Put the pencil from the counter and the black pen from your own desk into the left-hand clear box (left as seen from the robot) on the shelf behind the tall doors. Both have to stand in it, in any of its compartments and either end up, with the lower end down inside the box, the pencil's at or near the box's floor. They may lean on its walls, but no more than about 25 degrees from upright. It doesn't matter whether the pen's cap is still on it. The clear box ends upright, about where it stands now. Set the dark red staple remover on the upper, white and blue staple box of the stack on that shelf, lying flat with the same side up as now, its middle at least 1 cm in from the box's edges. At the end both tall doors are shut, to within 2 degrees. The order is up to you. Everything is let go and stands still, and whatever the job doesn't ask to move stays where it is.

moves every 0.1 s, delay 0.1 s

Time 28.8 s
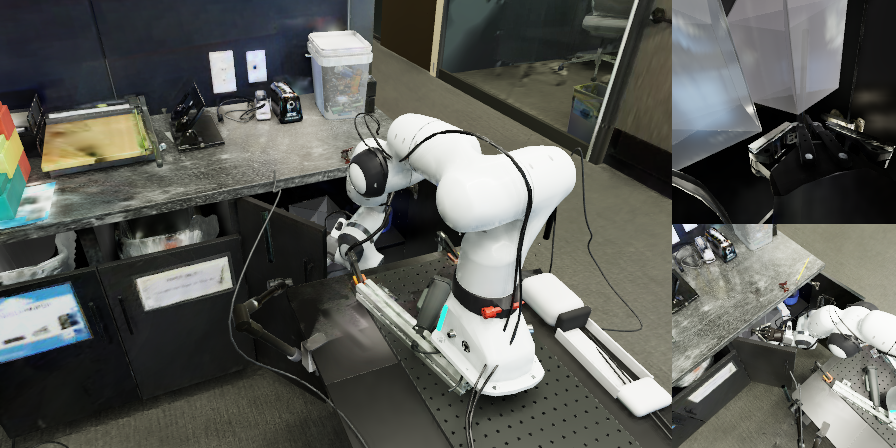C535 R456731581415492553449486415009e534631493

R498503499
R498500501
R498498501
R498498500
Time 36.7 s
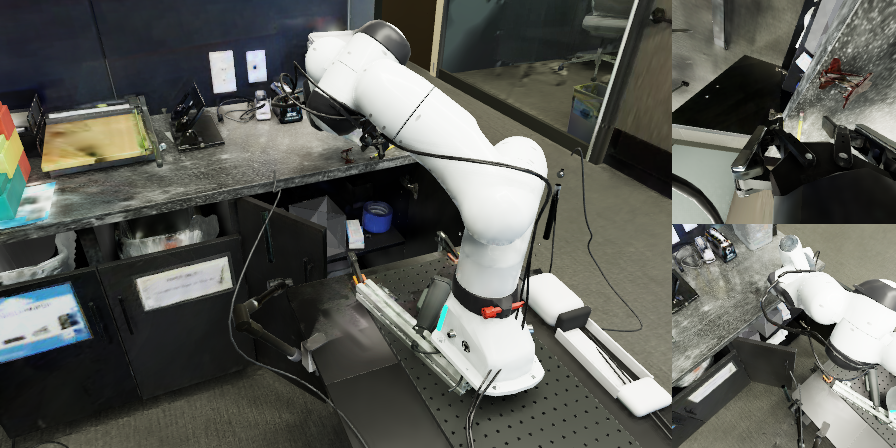C535 R531680601526593527429499571070e510576473

hold
R500501498499497500460
R500501498500495500460
R501501498500496500460
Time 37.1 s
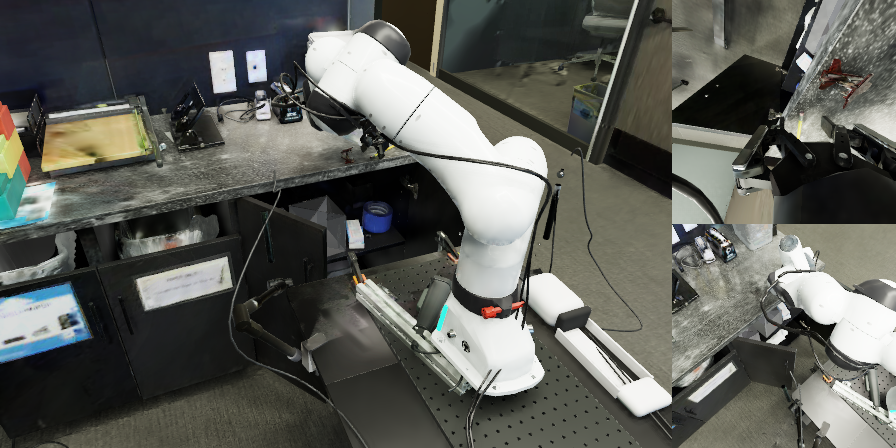C535 R530680601526593527428500569062e510576473

R501501497500498500460
R502501496499499500460
R502500496499499500464
R502500496499500500474
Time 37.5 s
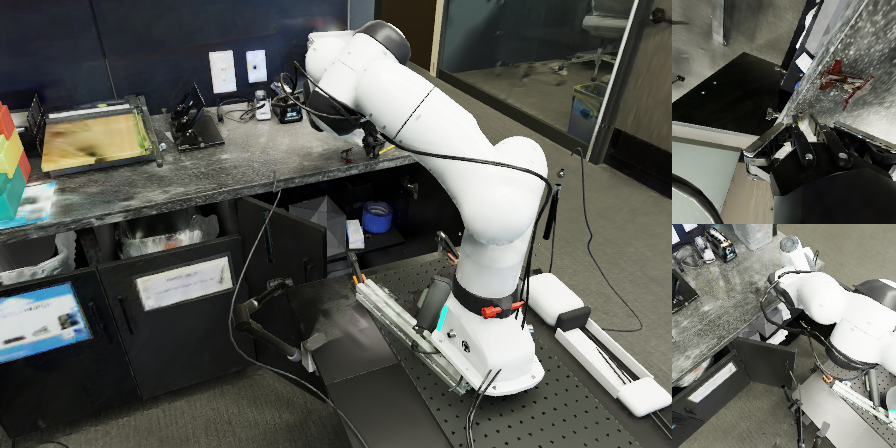C535 R530680602526592528426500567021e510576473

R502500495499500500484
R502500495499500501494
R502500495499500501494
R502500495499500501494
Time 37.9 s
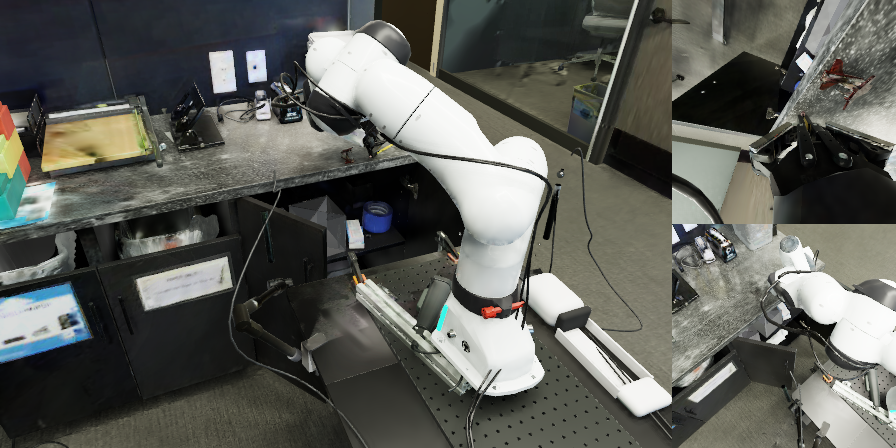C535 R530680602526592528426500567007e510576473

R501500495
R500500496
R499500497
R498500498
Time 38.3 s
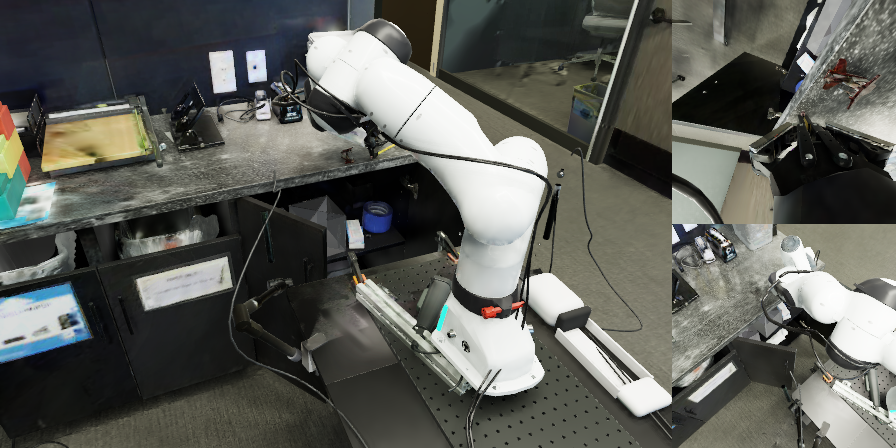C535 R531680601525593528426500567007e511576473

R498500499
hold
hold
hold
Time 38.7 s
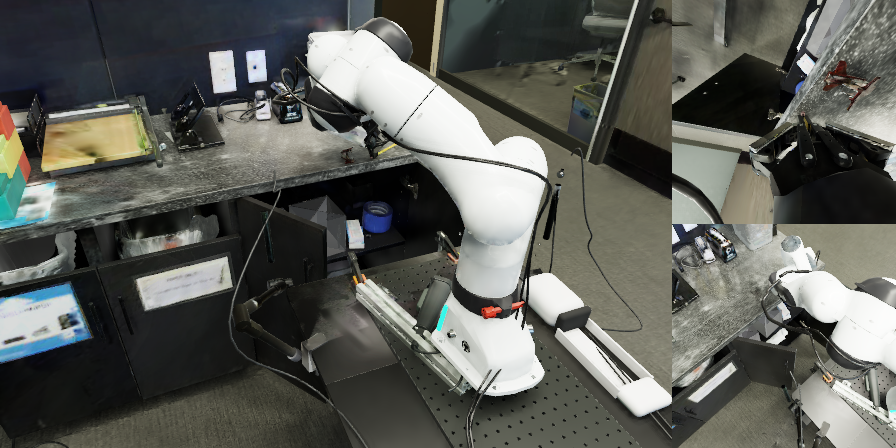C535 R531680600525593527426500567007e511574472

hold
R495486496
R492471492
R491458483500503508494
R493447474499506516494
R493439459498511527494
R492435448498514537494
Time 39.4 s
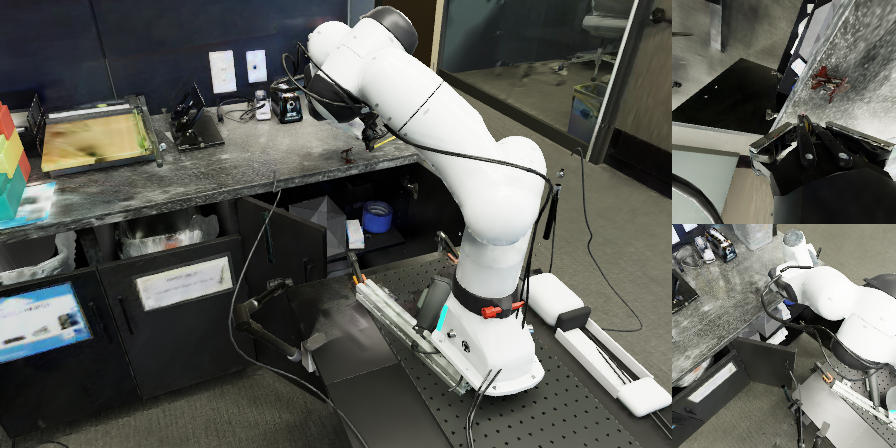C535 R527670597515595529429490570007e515564468

R487441436499515541494
R483450427500514542494
R479468420499512540494
R477484416497510539494
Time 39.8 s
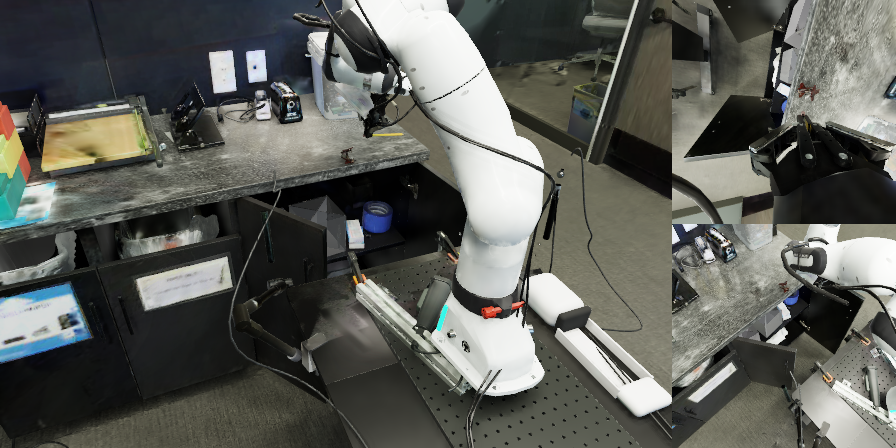C535 R523656585486595529446468577007e527545460

R475500422492508538494e572458477
R476510432489507537494
R474518451487508538494
R473525468486509540494
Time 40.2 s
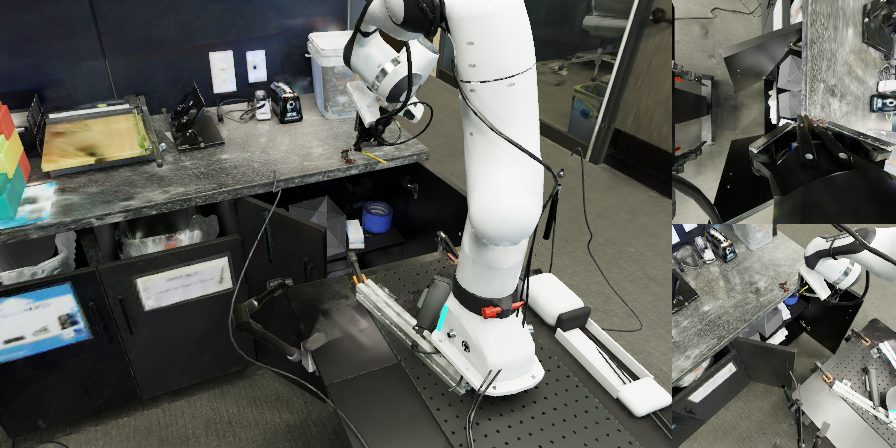C535 R512658559448582523469457585007e545533454

R470534487487511542494
R469544502489512541494
R467557516491514540494
R465568525493514539494
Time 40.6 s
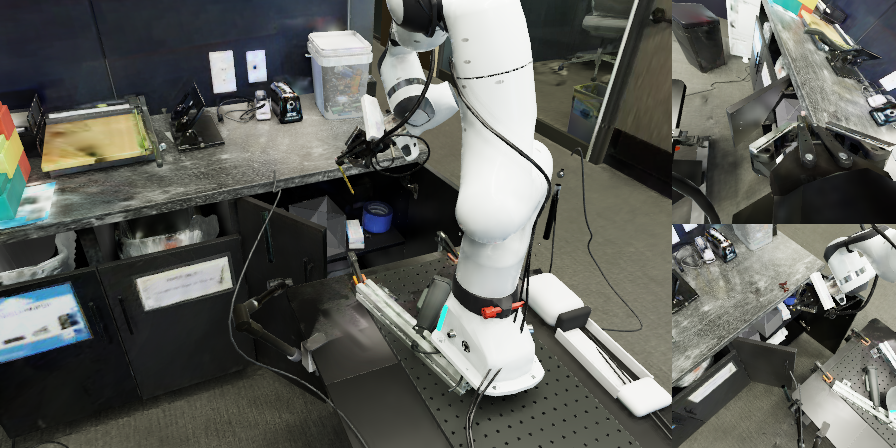C535 R500662553419555520495459591007e545537461

R462574533495514539494
R460578538497513539494e471611586
R463576539499512536494e482616578
R467572539501511533494
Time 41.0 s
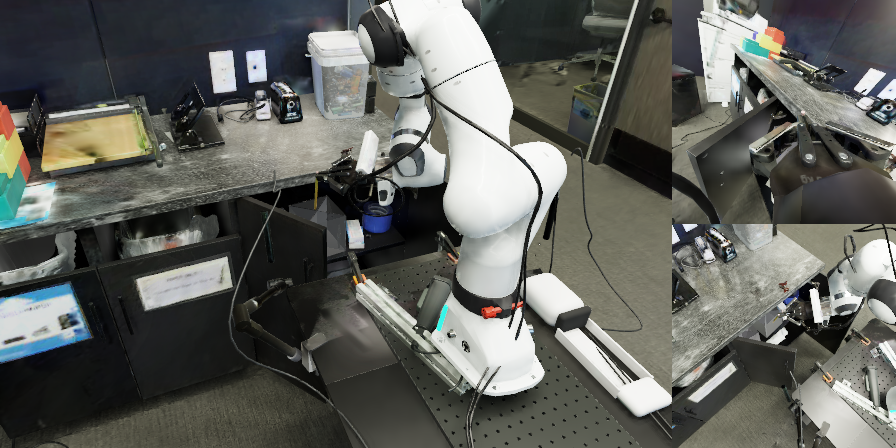C535 R485675557407517531524466591007e536557481

R475562536501509528494
R480554533502508524494
R487544527501505518494
R493537522501504514494
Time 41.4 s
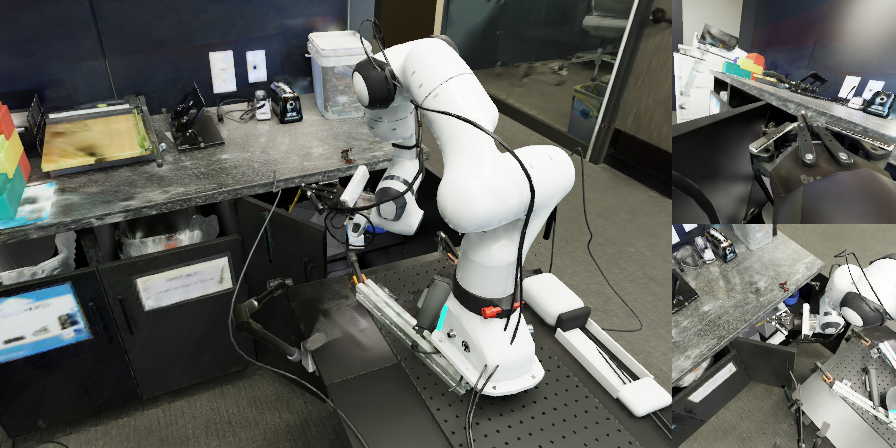C535 R474689565410486541543474586007e535583495

R500530515500502508494
R506525511500501504494
R509521507
R511519505
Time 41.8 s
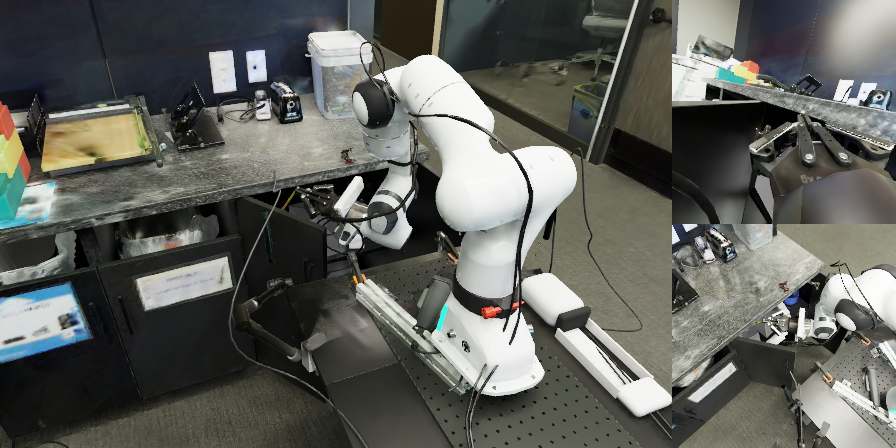C535 R471692568412480542546475585007e535593498

R511519503
R511520501
R510519500
R508515500
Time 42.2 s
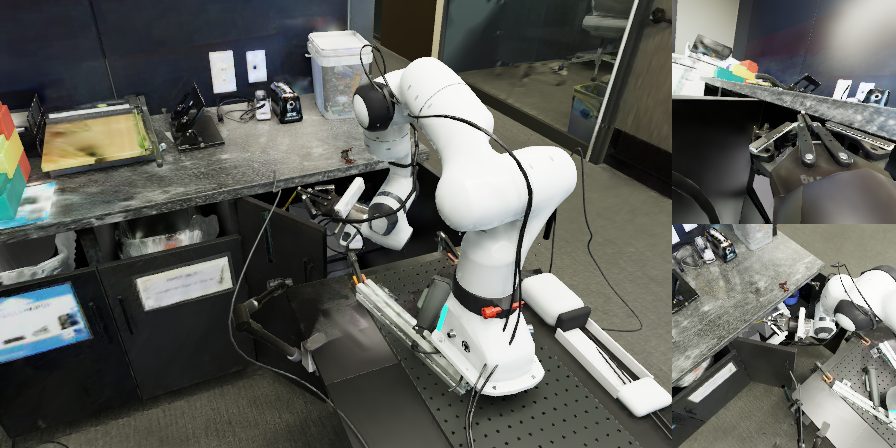C535 R473695569412480543547475585007e536595498

R504508500
R500502501
R498498501
R497496500
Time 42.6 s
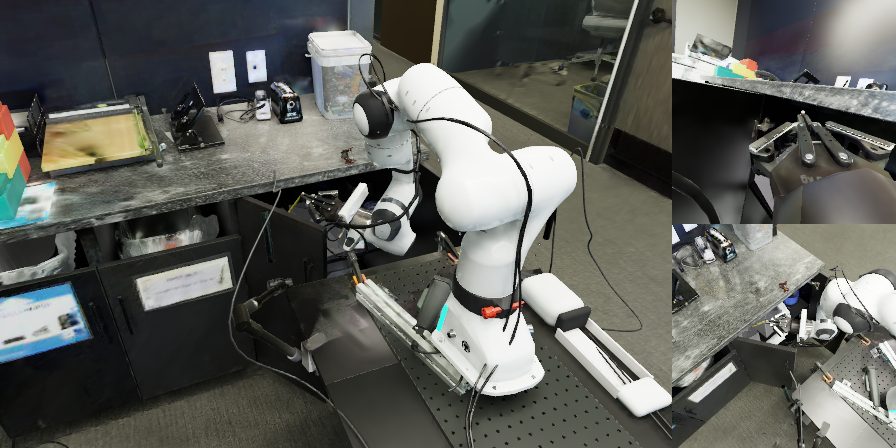C535 R474698569412479543547477585007e536598499

R498497499
R498499498
R499499498
R499499498
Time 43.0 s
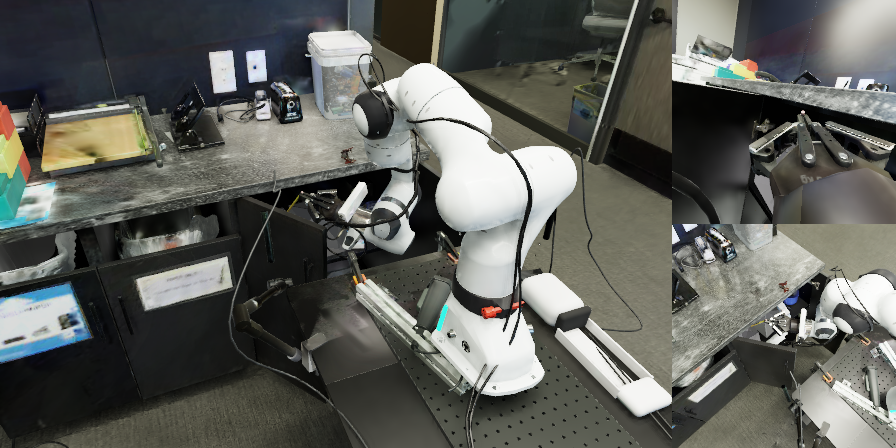C535 R474697570412479542547477585006e535598499

hold
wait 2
R502499500
R492509507497501496494
R483519514495501492494
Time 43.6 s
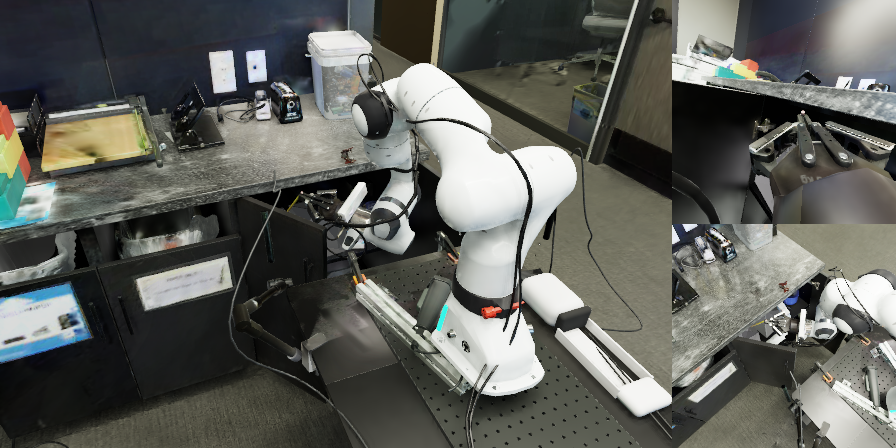C535 R474697569412480542546477585006e535598498

R475531520492501489494
R469538524490500487494
R469545526488501487494
R473550526487502487494e496524499
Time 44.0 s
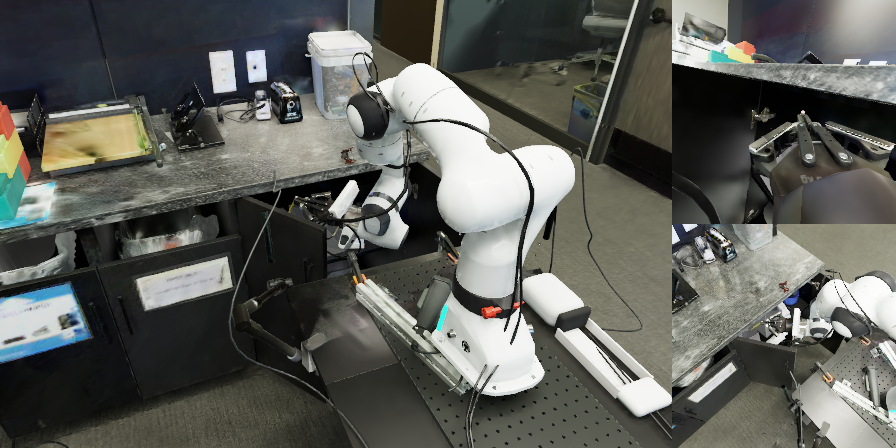C535 R468705574411494545545479587006e532598497

R479552523487502489494e499529501
R484553520487503491494
R489550516489503493494
R492547513490503494494
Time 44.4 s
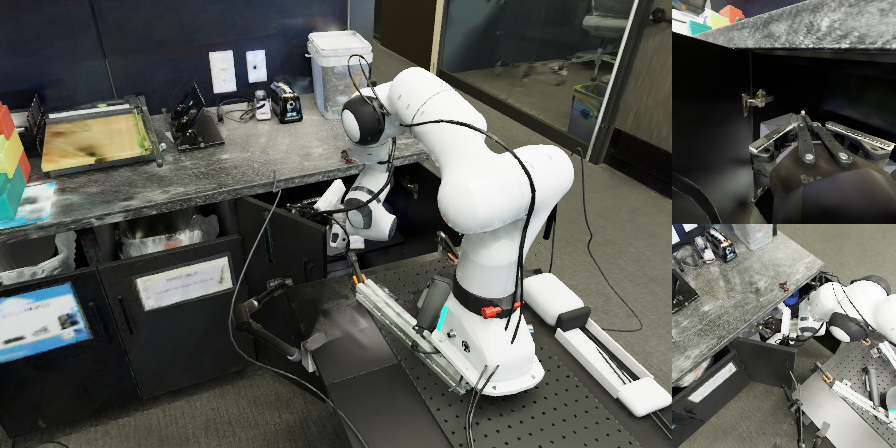C535 R463717580413512547546486588006e529601496

R493542510491503495494
R493537509492503496494
R494527508495502498495e506524503
R494519507e507520504
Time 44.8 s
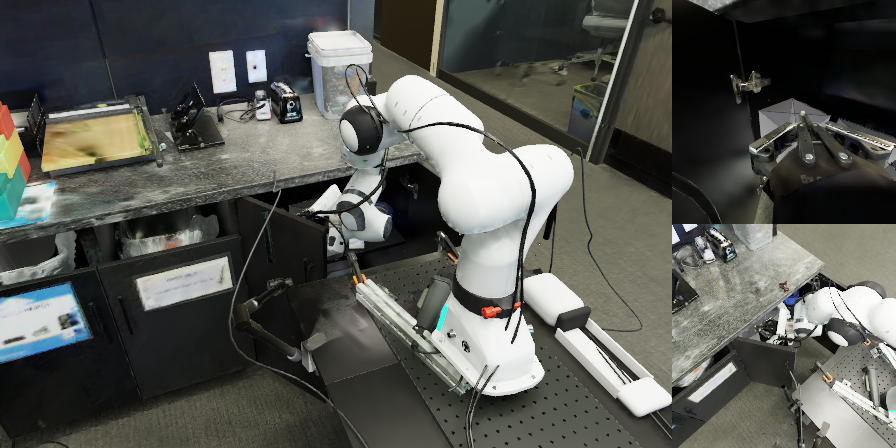C535 R462726581415522548548492588006e528605495

R496514506
R498511506
R499510505
R500509505
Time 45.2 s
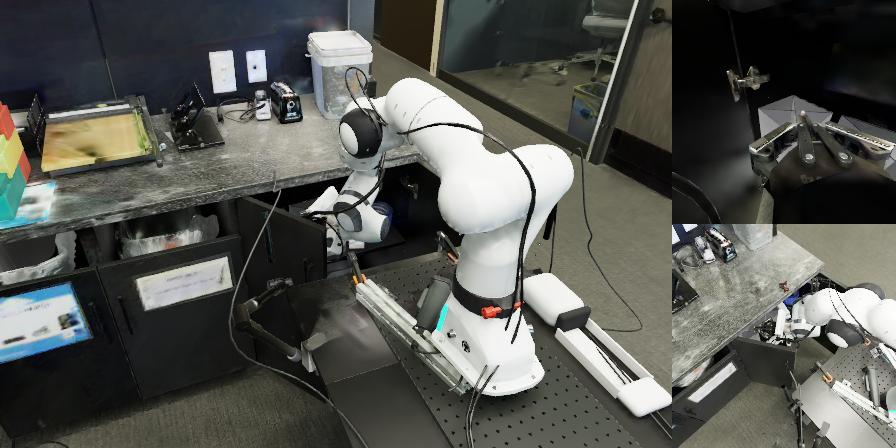C535 R461729582416524549549493587006e529608495

R500507505
R499505504
R498502502
R498500500
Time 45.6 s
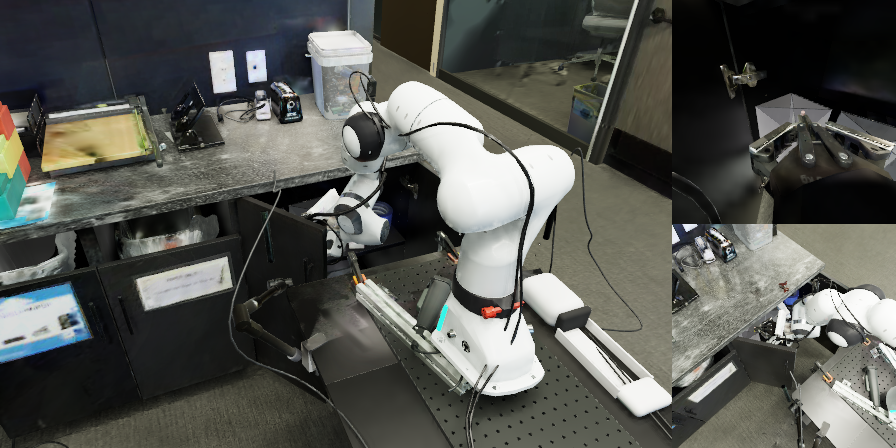C535 R461731583416523549549494587006e530610496

R498499499
R498498498
R499499498
R500499498
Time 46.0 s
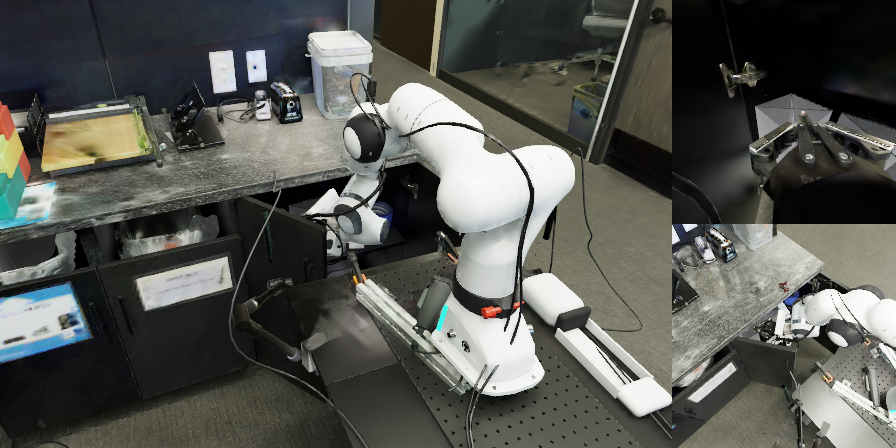C535 R461731583416522549549493587006e531611496

R501499498
R501499498
R501499498
R501499498
R501499498
R501500498500500499514
R501500498500500499514
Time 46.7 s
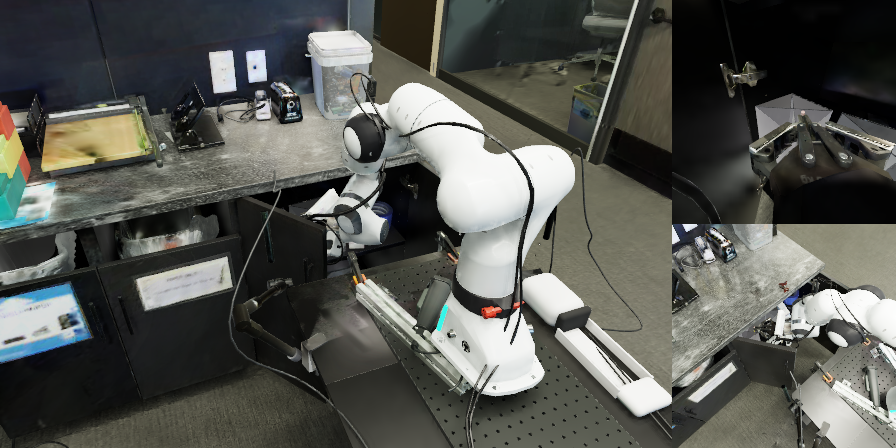C535 R460731583416523549548493587007e531611496

R500499499500500499513
hold
hold
hold
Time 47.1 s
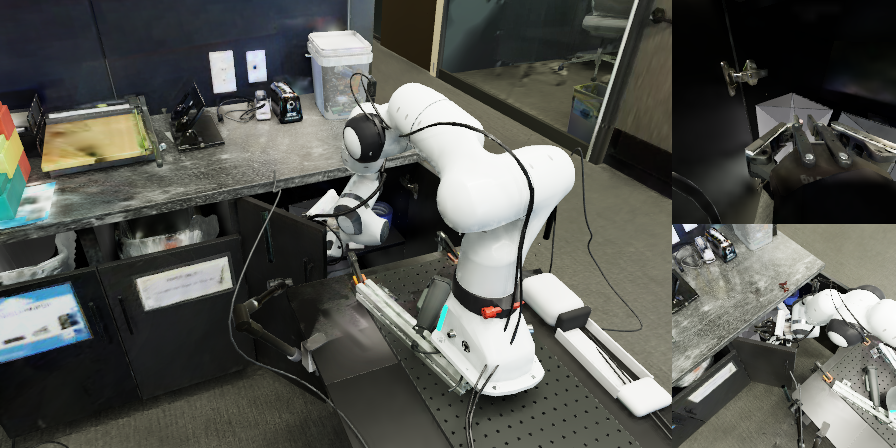C535 R461731583416523549548493587021e530611496

R514493492
R529489484
R538482477499499499500
R542475472497498498500
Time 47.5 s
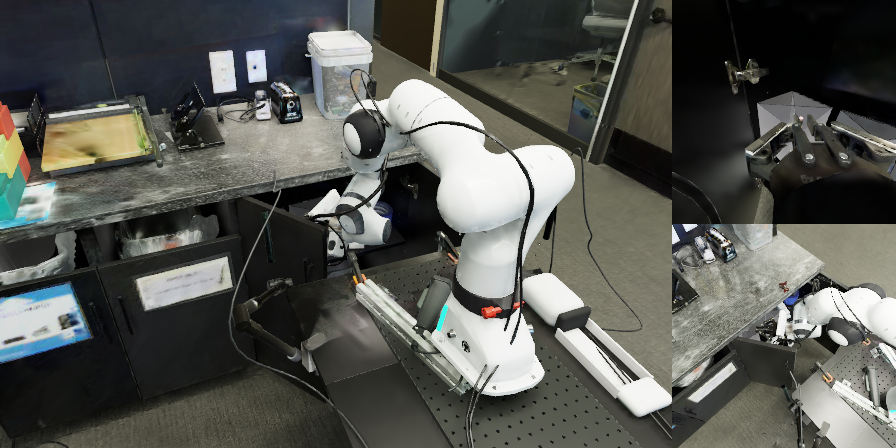C535 R464731581416525548548492587021e531607496

R541461465493497493500
R538448459489497488500
R533432454484498483500e509390474
R528420451480500480500e509381460
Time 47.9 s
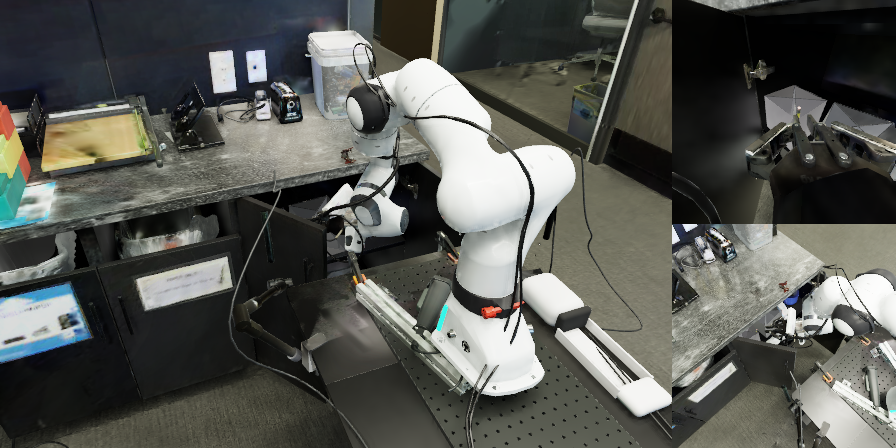C535 R476724572418536544545494589021e532591495

R519412448479502480500
R512408445480504482500
R504414438482505485500
R499421434483505487500
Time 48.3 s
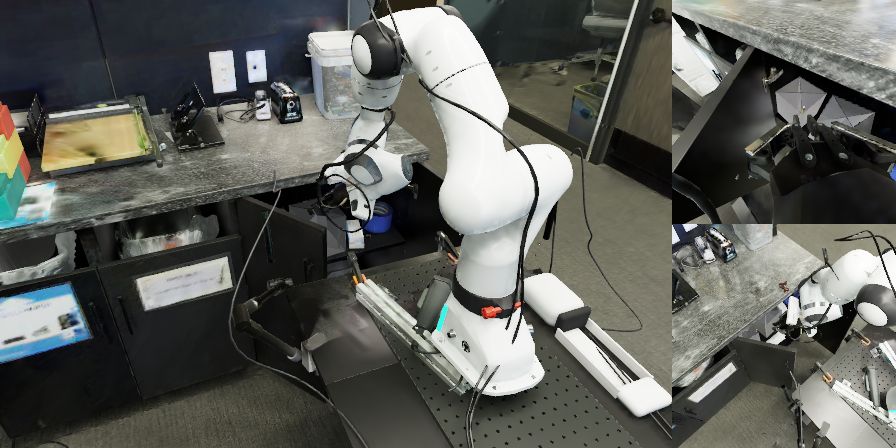C535 R482702560429561536546501589021e534561483

R494435427486503490500
R491446423489502492500
R490463419493499494500
R489476416496497495500
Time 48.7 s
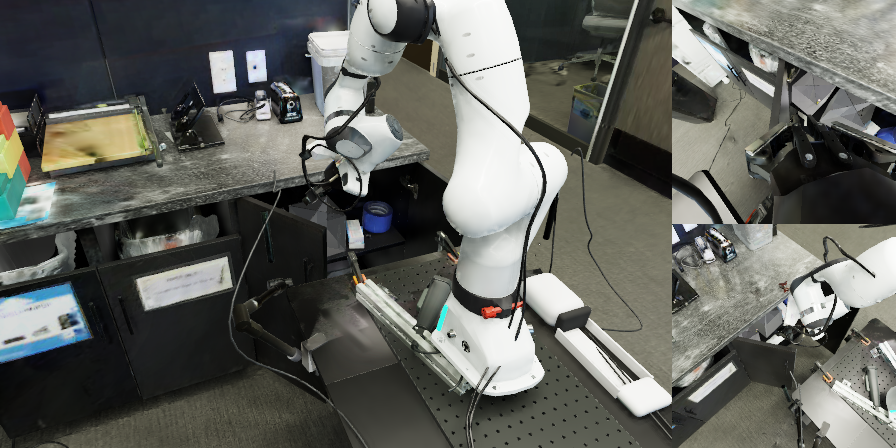C535 R480683539440574529549506587021e538541465

R491491425498497495500
R492502435501497495500
R494512457502498494500
R495519476502499493500
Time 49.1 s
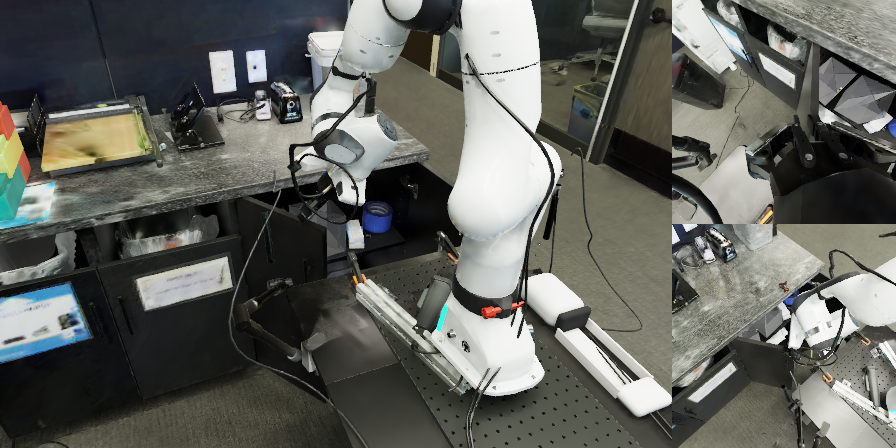C535 R479681515445580524545504589021e540534454

R495529494502501495500
R493538506502502498500
R493542513
R491542518
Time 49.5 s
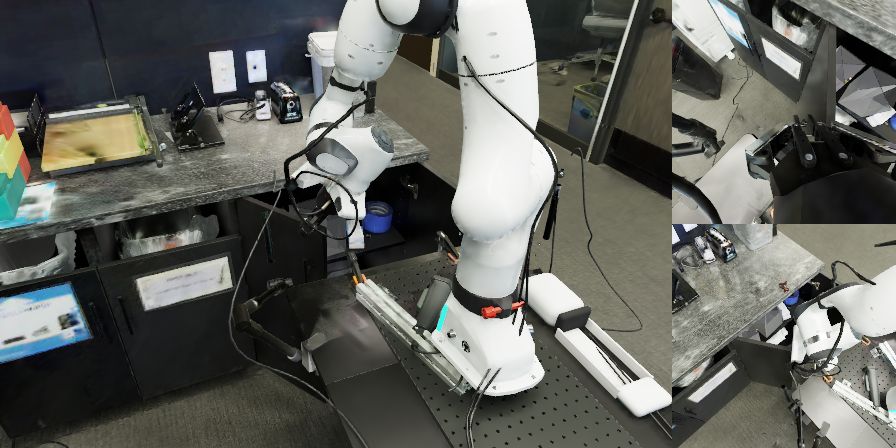C535 R480687507449583524544501590021e537536453

R488531519
R486520518
R484511516502501502500
R484505515502501503500
